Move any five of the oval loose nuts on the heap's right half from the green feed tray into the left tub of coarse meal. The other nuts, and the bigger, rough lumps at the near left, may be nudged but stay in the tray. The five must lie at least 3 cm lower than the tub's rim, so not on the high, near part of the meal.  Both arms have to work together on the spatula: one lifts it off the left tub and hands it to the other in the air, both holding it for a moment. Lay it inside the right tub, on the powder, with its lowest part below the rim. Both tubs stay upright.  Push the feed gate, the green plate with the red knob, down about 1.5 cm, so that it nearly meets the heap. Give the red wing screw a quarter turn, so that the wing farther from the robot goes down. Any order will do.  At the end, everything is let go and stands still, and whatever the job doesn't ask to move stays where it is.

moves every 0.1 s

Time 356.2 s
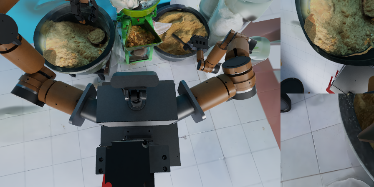C575 R601834443468594489430469436000e632727393 L421704410494577436529563572060e357625347

R498515547502509501500
R497507539506509506500
R498509532505508506500
R496509531506508506500
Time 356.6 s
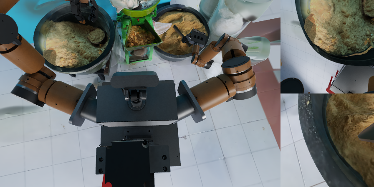C575 R599838460460592501424468444000e625733391 L421704410494577436529563572060e357625347

R498512526504505504500
R497515519502501502500
R499514511
R499513503501499500500
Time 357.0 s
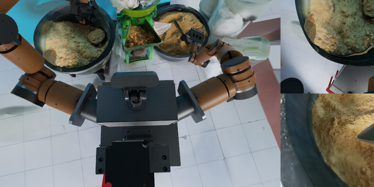C575 R598843468458590505423467445000e620741387 L421704410494577436529563572060e357625347

R500507500
R501502499
hold
hold
R500504500
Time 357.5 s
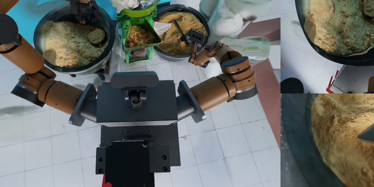C575 R598845468458590505424468444000e618743385 L421704410494577436529563572060e357625347

R500508500
R499509500
R499508500
R500504499500500500514
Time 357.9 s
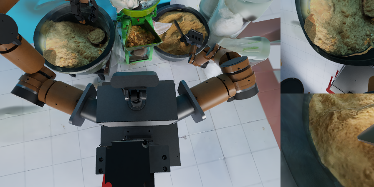C575 R598848468458590505424468444002e617746383 L421704410494577436529563572060e357625347

R500500499500500500512
R500500500500500500507
R500500500
hold
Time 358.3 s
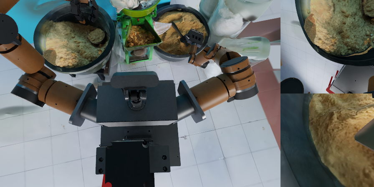C575 R599848468458591505424468444013e617746383 L421704410494577436529563572060e357625347

hold
hold
hold
R500498500500500500507
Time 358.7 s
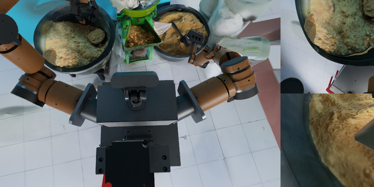C575 R598848468458590505424468444016e617746383 L421704410494577436529563572060e357625347

R500496500500500500507
R501494501500500500510
R501492500500500500508
R504488500
